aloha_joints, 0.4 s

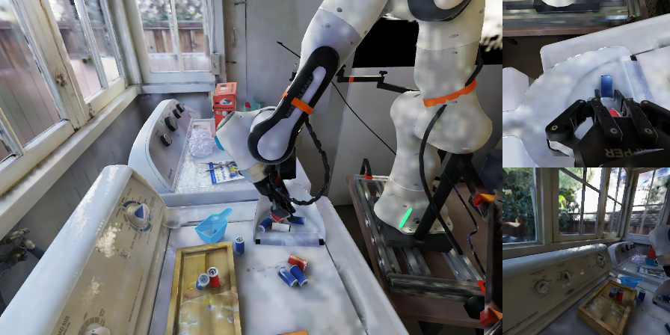R joints 21 14 -7 -133 10 116 7, 347 114 36, -55 0 -83, 2 100 -1, 31. Camera 385 679 558, 12 -83 -54, -99 -15 0
[0.360, 0.252, -0.121, -2.325, 0.176, 2.029, 0.130, 0.35]

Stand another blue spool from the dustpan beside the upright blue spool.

[0.366, 0.256, -0.114, -2.362, 0.190, 2.095, 0.133, 0.36]
